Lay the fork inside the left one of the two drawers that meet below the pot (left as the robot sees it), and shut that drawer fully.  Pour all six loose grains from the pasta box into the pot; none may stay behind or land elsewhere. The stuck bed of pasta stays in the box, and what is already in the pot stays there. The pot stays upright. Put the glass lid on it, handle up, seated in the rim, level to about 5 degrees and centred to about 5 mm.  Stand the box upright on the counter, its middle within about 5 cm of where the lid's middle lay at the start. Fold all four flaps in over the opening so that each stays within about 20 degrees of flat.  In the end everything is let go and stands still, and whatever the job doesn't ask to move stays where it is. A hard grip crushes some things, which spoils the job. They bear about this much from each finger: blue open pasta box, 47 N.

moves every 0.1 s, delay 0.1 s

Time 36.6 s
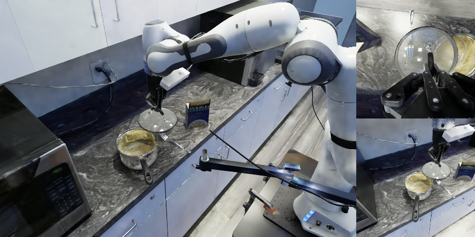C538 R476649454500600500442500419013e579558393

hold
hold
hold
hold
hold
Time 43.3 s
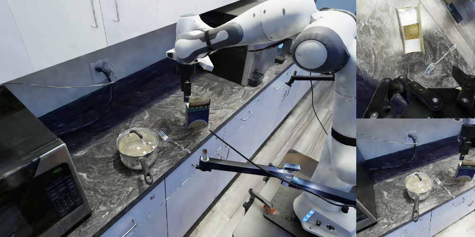C538 R510651483499600498516499401087e590554400

R544514530502489499500
R525508515501494500500
R509501503501497500500
R502498498
R501497498
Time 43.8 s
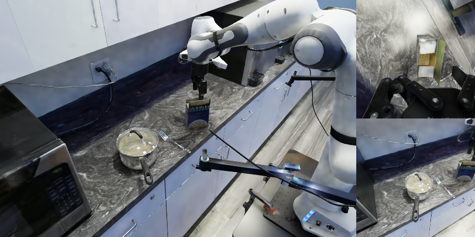C538 R520655491500600499524499403087e593554402

R502497499
R503498499
R504498499
R504498500
R503499500
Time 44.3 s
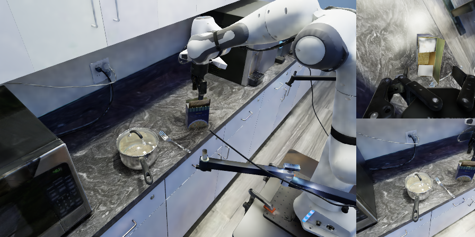C538 R520655490499600499525499403087e593553402

R502499501
hold
hold
hold
hold
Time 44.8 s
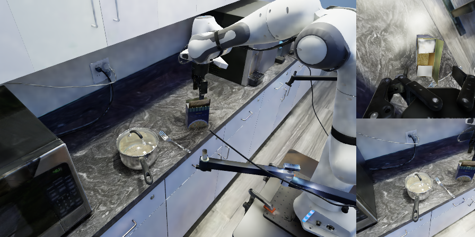C538 R521655490500600500525500403087e593553401

R500517501
R500532501
R500541501
R498544501
R496538501
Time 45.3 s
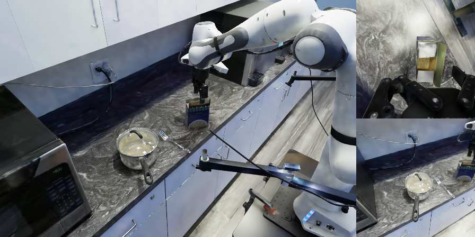C538 R522663490501600501525501403087e592554402

R494532501
R493523500
R492516500
R492510500498501502460
R492507500498501502460
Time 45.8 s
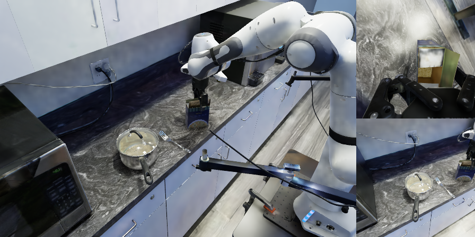C538 R523671490502600502525501403085e589556403

R492506499498501503460
R492505499498501503460
R492505499498501502470
R493505499498501502480
R501491508498508502489
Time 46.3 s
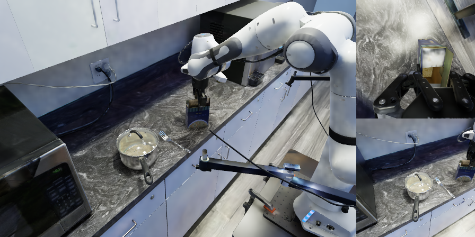C538 R522671491501600502525501403037e589556404

R509477516498514501500
R520476528499529501500
R527478536499541500500
R532483539498549501500
R532488540498552500500
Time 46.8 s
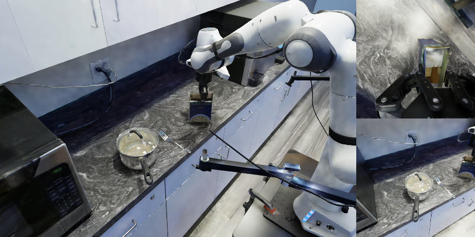C538 R529666499500600502492502400036e590556405

R531492541498553500500
R529494542498554499500
R528495542498554499500
R527495543498554499500
R526505542499547499500
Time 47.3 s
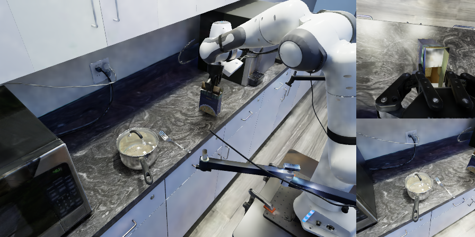C538 R543665514499600501432500427036e589559409

R525515541499540499500
R516519529498526499500
R507519519499516499500
R499513511499508499500
R495508508500505499500
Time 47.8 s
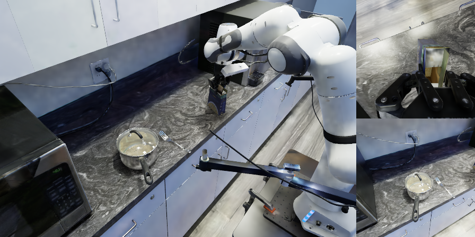C538 R550671523500600500412500452036e586563414

R495506505500504499528
R496506505500504499528
R496506505500504499527
R496505505500503499523
R496493505500503499514
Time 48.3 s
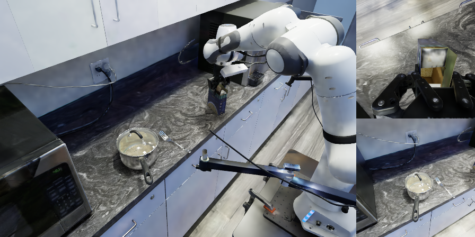C538 R550672523500600500412500453059e585564415

R496481504
R497475503
R499472500
R502478497
R503484496
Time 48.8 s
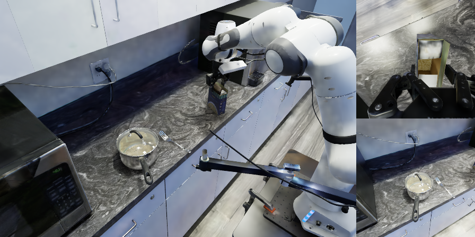C538 R548666525499600502411500454064e585564415

R504490495498501499500
R505493494498501498500
R505494494498501498500
R505494494498501498500
R504494496
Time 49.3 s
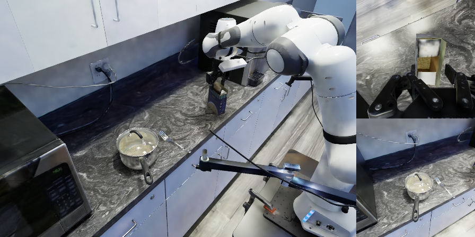C538 R548665525499600501411500454064e586563415

R503495497
R502497498
hold
hold
hold
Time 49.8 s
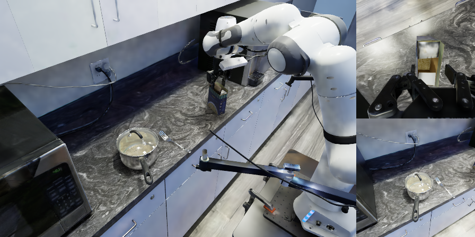C538 R549664524500600500411500455064e586563414

hold
R501502501500498500460
R502503502500497500460
R502503501500497500461
R502503501500497500472
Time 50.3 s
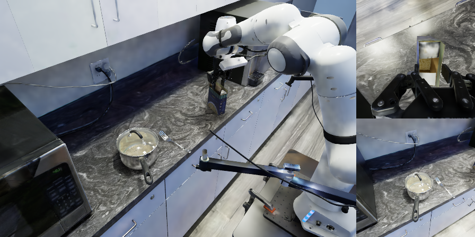C538 R549664524501600500411501455041e586563414

R501503501500497501482
R501503501500497501492
R501496501
R501489501
R501480501
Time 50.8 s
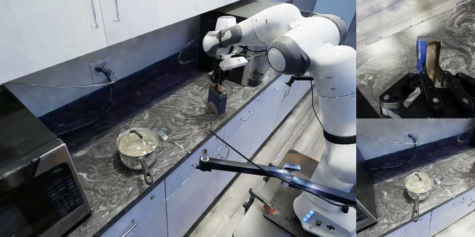C538 R549663524501600500411501454023e587562414

R500472501
R499471500500486501500
R498473500500474500500
R498483500500460500477
R498492500499450500477
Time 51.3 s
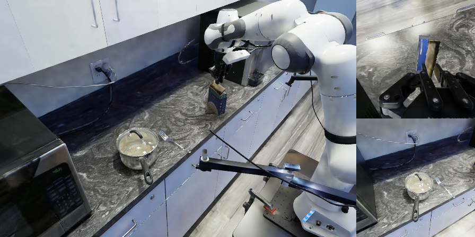C538 R550655524501600501423501437021e589561413

R498504501499446501479
R499512502499446501490
R500518503499463501500
R500521504500478501500
R500524505501489501500
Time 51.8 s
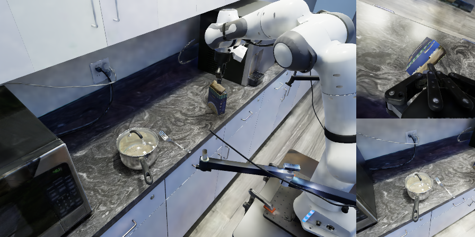C538 R551657523501600499467499406000e590561414

R499525507501494501500
R498523507501497502500
R497521507502498502500
R495516507502498503500
R494512506501498503500
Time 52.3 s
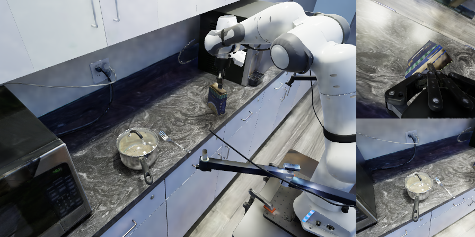C538 R552664523503600499471500404000e589562415

R494502505501499503500
R494494506501499504500
R503481491501498504530
R512469476501498504530
R505476449501494503528
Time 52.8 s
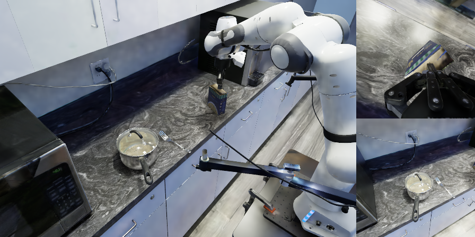C538 R552662523503600500471500404012e591560413

R495488425500491503518
R481504408500489503509
R474514402501488503500
R473519402501488503500
R474519404501488504500
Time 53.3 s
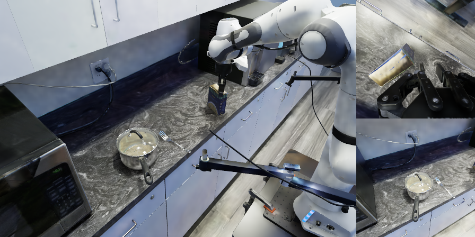C538 R547662494504600499485499401030e601550400

R475517406501489504500
R476515409502489505500
R476514410502489505500
R476514411502489504500
R476514412502489504500
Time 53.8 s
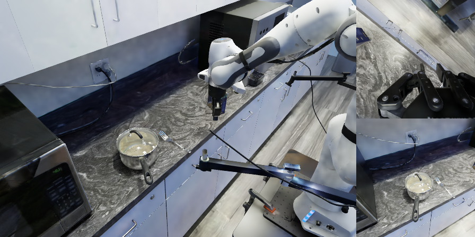C538 R537670460503600498502498400030e611545390

R476514413502490504500
R475515414502490504500
R476515415501490503500
R475516416501490503500
R474516417501490503500
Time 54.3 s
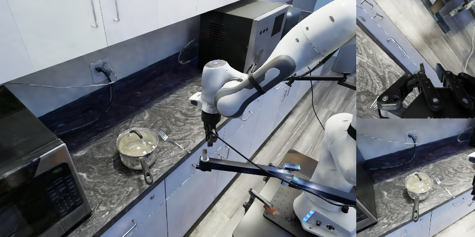C538 R527676426503600499519499402030e615544385

R482511444501494503500
R489505470500498503500
R494501492500501503500
R496500503500502503500
R496499503500502503500
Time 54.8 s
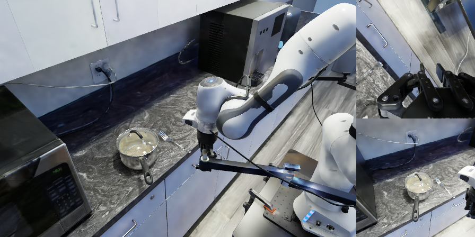C538 R524679411503600500526500403030e614544382

R496499503500502503500
R498500502500502502500
hold
hold
R499500497
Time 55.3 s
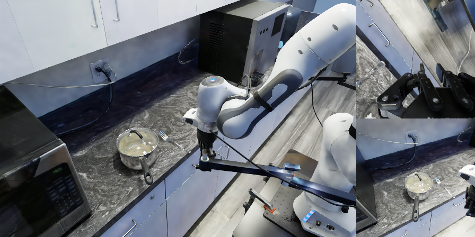C538 R523679412501600501524501403030e614544382

R499499497
R499499498
hold
hold
hold
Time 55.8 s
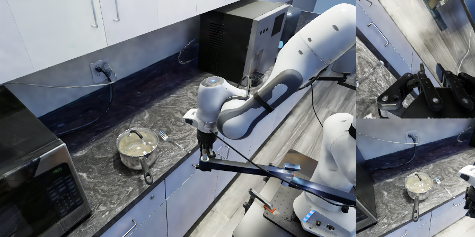C538 R523679411500600501524500403030e613544382

hold
R500500500e500500500
R501502501501499499500e497500500
R501505501502498497500e493501500
R502509503505497495500e488502501
R503514505507495493500e482503501
R504519507510493490500e475504502
R503523509512492488500e468506503
R501525511513491487500e463508505
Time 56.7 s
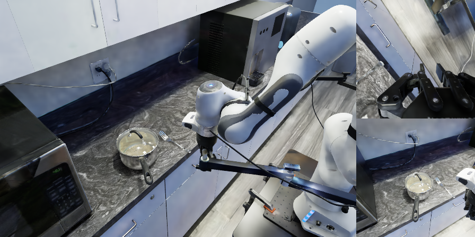C538 R524682411506600508530506405030e610544382

R497527513515490487500e458510506
R494528515516489487500e454512507
R492530516517488487500e451515508
R489532515518487488500e449518510
R485534515518485489500e448520511
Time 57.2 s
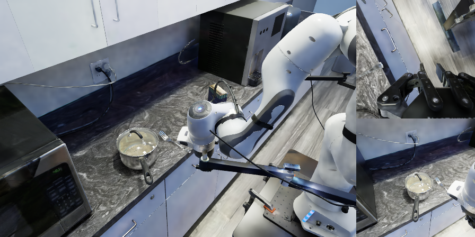C538 R525691413516595528544518412030e599547383

R480535513518484491500e447523513
R475536511518484493500e447526514
R470537507518483496500e448529516
R464538503517482499500e449532517
R459540498515481502500e450534518
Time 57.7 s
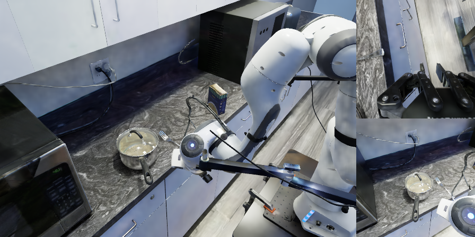C538 R518702414513585550563532429030e584554387

R455540494513481505500e452537519
R451541488511482507500e454539520
R447540482508482510500e456541521
R443539476506482513500e459542521
R441538470503483515500e462543522
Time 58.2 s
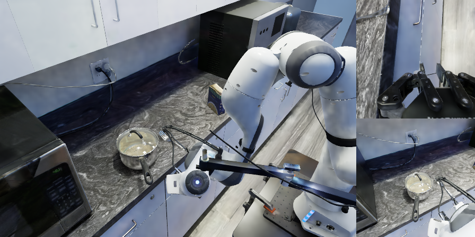C538 R503714407490579561574547451030e571564392

R441536465501484517500e465544522
R441533460499485518500e468545522
R441529457496486519500e470545521
R442525454494488520500e473544520
R444521454493489520500e476543520
